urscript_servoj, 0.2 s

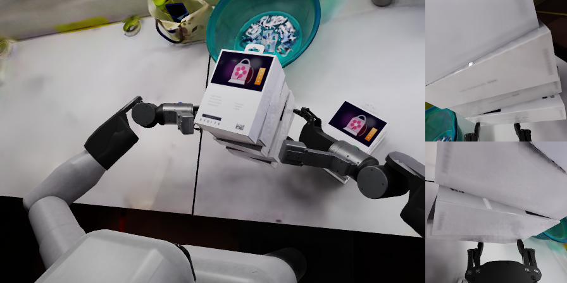R joints 13 74 -44 -126 25 8 9, 386 -89 145, 56 70 -45, 81 -36 46, 65. L joints -59 56 82 -93 -30 -18 -40, 423 43 141, 12 -88 -45, -88 12 -46, 66. Camera 152 -202 896, 23 39 -89, 10 -92 -38
servoj([0.2234, 1.2926, -0.7709, -2.1959, 0.4430, 0.1458, 0.1524]) # right
rq_move(20) # right
servoj([-1.0341, 0.9829, 1.4263, -1.6319, -0.5285, -0.3074, -0.6999]) # left
rq_move(15) # left

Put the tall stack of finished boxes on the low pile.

servoj([0.1214, 1.5030, -0.7466, -2.2261, 0.5453, -0.0098, 0.0126]) # right
rq_move(23) # right
servoj([-1.0781, 0.7941, 1.4291, -1.5386, -0.5268, -0.2941, -0.7542]) # left
rq_move(17) # left
